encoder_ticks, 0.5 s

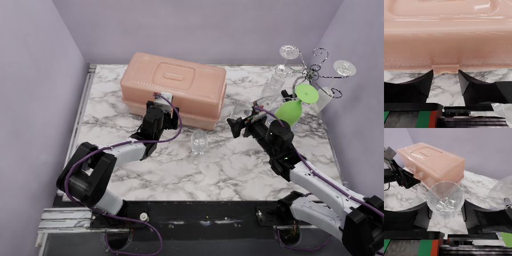R joints 28 56 27 23 0 0, 311 -133 214, 87 47 -11, 47 -88 0, 68. L joints -29 87 36 32 -14 -5, 388 134 120, 92 -24 -32, -26 -97 -1, 69. Camera -164 56 955, 50 -2 -87, -2 -100 2
2367,2684,2352,2315,2050,2046,68,1714,3040,2456,2414,1893,1996,69

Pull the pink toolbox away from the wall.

2367,2684,2352,2315,2050,2046,28,1733,3064,2715,1937,1937,1953,28
